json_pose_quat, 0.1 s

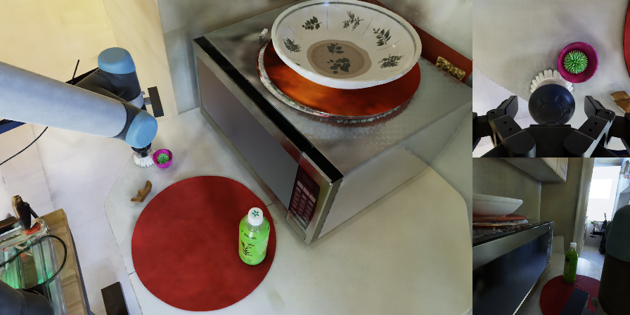R 393 351 69, 0 0 -100, -19 -98 0, 84. Camera 321 -359 850, 29 54 -79, 88 -47 0
{"arm": {"position": [0.393, 0.351, 0.069], "rotation": [0.002, 0.996, -0.094, -0.002], "gripper": 0.084}}

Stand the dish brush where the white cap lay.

{"arm": {"position": [0.390, 0.350, 0.067], "rotation": [0.002, 0.996, -0.094, -0.004], "gripper": 0.085}}
